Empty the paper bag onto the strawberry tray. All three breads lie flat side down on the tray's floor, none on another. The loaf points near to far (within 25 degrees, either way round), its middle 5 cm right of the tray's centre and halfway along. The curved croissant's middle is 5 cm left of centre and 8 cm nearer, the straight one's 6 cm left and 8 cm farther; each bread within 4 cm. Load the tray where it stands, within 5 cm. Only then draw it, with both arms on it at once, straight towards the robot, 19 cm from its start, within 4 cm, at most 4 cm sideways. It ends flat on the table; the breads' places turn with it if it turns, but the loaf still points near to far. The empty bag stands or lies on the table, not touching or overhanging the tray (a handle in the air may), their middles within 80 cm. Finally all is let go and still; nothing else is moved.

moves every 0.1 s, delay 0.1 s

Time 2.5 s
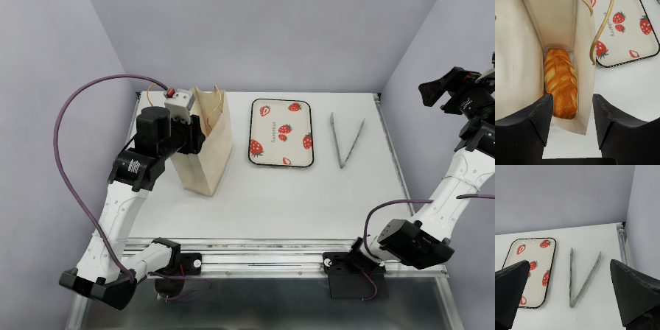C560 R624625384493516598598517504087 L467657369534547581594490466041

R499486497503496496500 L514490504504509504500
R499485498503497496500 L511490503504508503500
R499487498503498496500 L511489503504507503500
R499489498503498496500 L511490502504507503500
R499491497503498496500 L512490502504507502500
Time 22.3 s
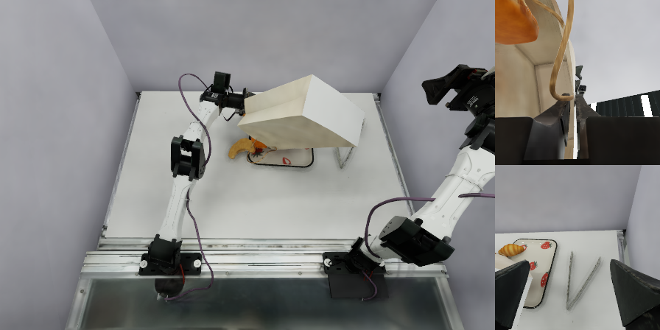C560 R624621383490513599599513509087 L524688424599514493513455588003

L500504502
L500506502
L500505502
L503503500
L505501497500500501498
L510495491501500502498
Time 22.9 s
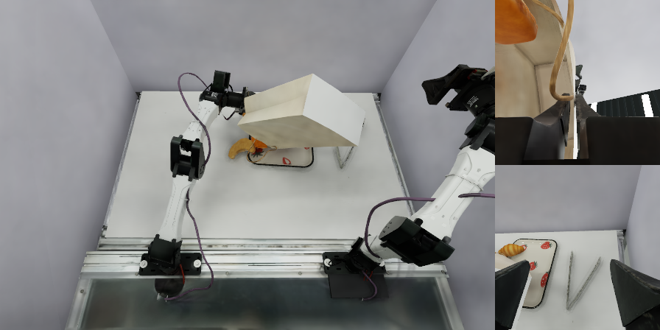C560 R624621383490513599599513509087 L524688424599515493513455588003

L514486486503500502498
L519478480505500503498
L523471477507500502498
L524471476508501502498
L524475477507500502498
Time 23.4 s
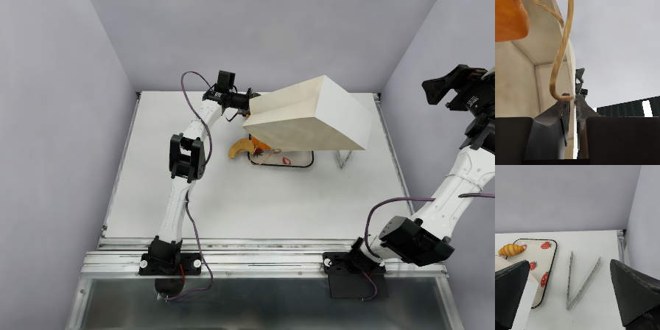C560 R624621383490513599599513509087 L530682418598519493515455588003

L525480479506501503498
L527485479505501504498
L528484478505502504498
L528481475505502505498
L517469474506502504498
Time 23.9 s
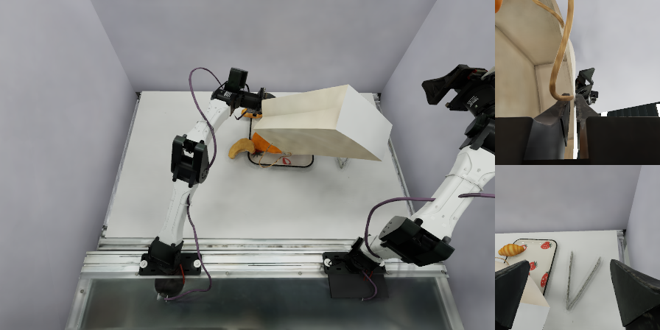C560 R624621383490513599599513509087 L539677410597522492518452586003

L505459475507500503498
L486457484511497503498
L474461491515494503498
L464472501520491504498
L458486509522489506498
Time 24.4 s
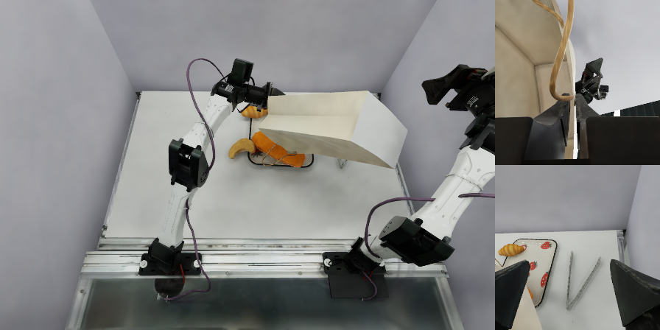C560 R624621383490513599599513509087 L539661402597525495519442579003

L458495513523488508498
L461497512525489509498
L464496507526490511498
L466492502528492512498
L465489500528492512498
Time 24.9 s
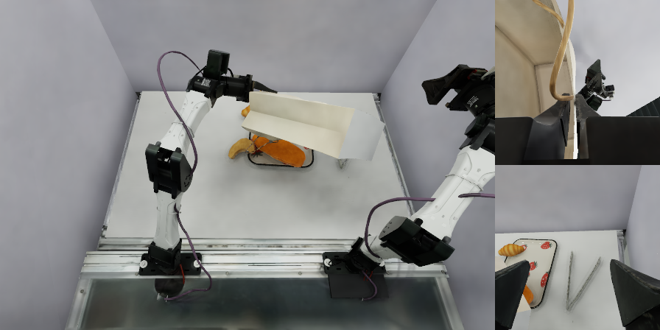C560 R624621383490513599599513509087 L522653404593531518514422561003

L464489499528492513498
L464492500527492513498
L464493502526492513498
L464494504526492514498
L464495505526491514498
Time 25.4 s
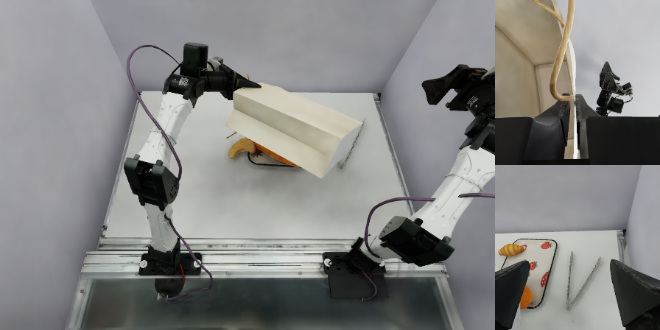C560 R624621383490513599599513509087 L510644401588532535519409537003

L464495506526491514498
L465495506526491515498
L467495509526491516498
L469498512526491518498
L471503515524491521498
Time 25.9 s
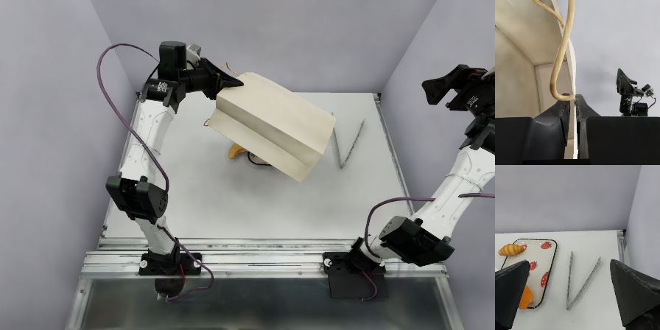C560 R624621383490513599599513509087 L497639399579532552530405513003

L471506517523490523498
L471508518521489524498
L469509517520488524498
L468509515519488524498
L467509515519488524498
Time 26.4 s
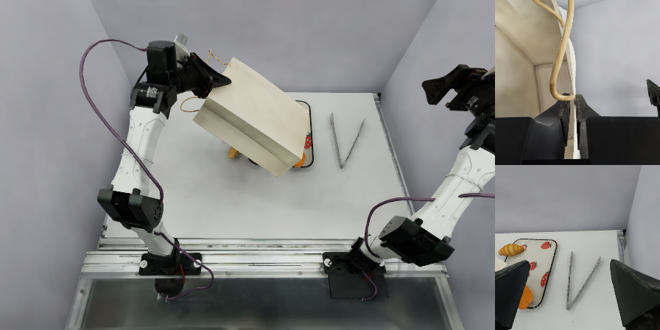C560 R624621383490513599599513509087 L488637400566533568550414494003

L467507517520488525498
L467506519521488525498
L467503520522488525498
L466501521522488525498
L463498522519490527498
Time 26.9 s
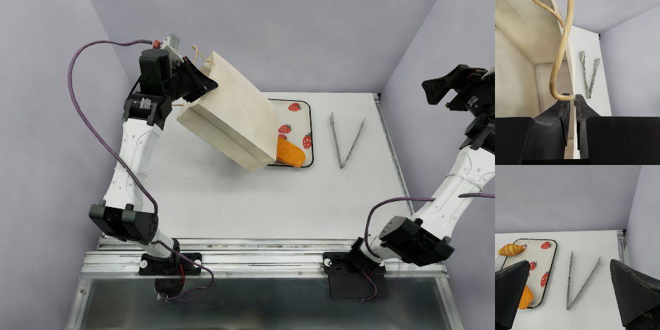C560 R624621383490513599599513509087 L478639399549533580571431485003

L459496523515492528498
L456496524510493530498
L454497522506495532498
L455503522501496533498
L455514521497496534498
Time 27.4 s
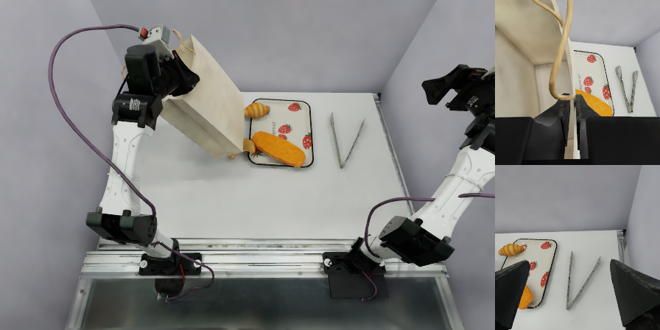C560 R624621383490513599599513509087 L465634402535531589588457481003

L454523521493496534498
L454526519492496533498
L456533519493497528498
L458541518494498523498
L463550518495499516498
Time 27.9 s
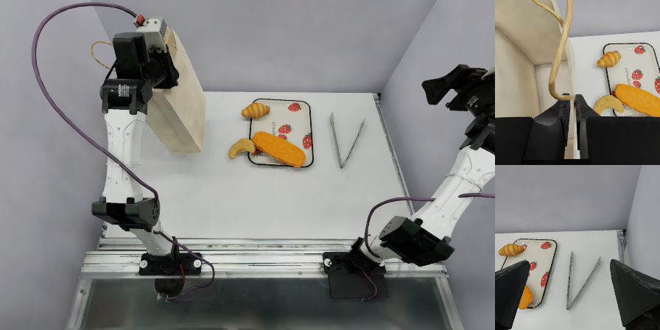C560 R624621383490513599599513509087 L450636405520542589598487484003

L467551519498499511498
L476533519503500508498
L482519519508501505498
L487509520510502504498
L489510519509503503498
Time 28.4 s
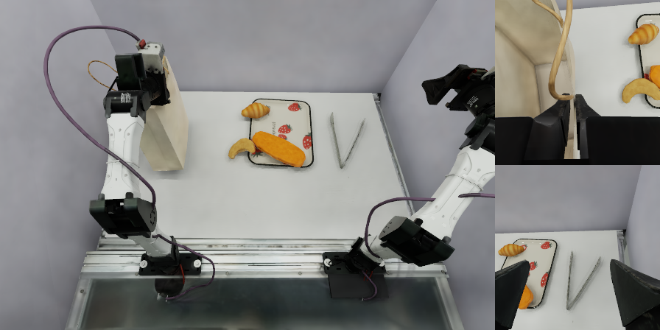C560 R624621383490513599599513509087 L440657406513552585599494488003

L491507518508502503498
L494508518507502503498
L496508516506502503498
L496507514505502503498
L496505513505502503498
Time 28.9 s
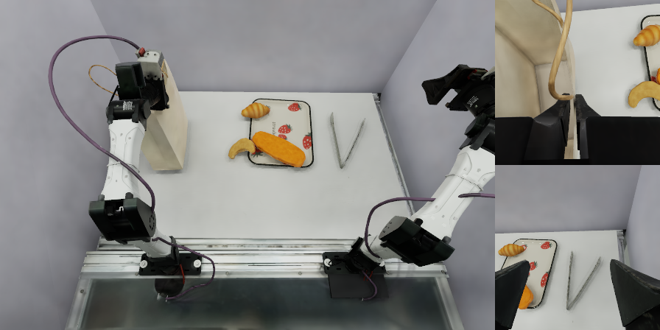C560 R624621383490513599599513509087 L438661408514550586599495487003

L495505513505502503498
L496504512505501503498
L496504511505501503498
L497505511504501503498
L497504511504501503498
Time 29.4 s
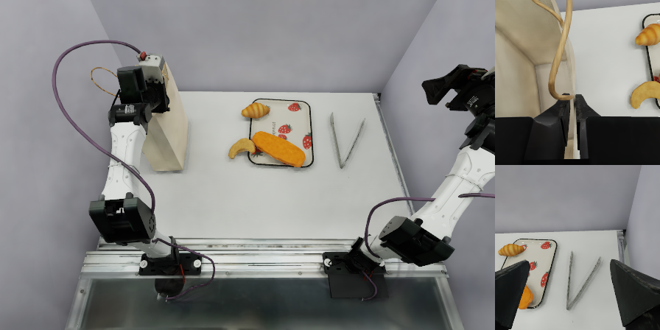C560 R624621383490513599599513509087 L438664408514549586599495487003

L497502512504501503498
L497500512504501503498
L497499511504501503498
L497499511503501503498
L497500510503501503498
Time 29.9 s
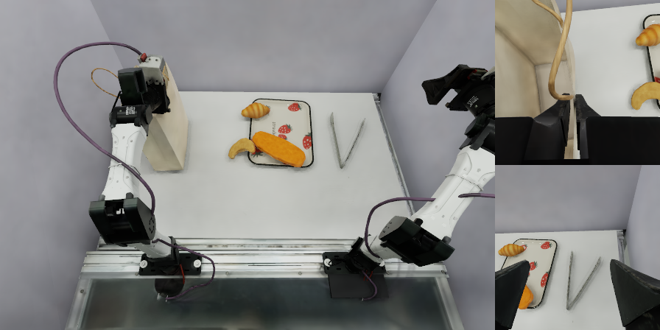C560 R624621383490513599599513509087 L438665408514548587599495487003

L497500509503501502498
L497502508
L498505506
L499507504
L500508503
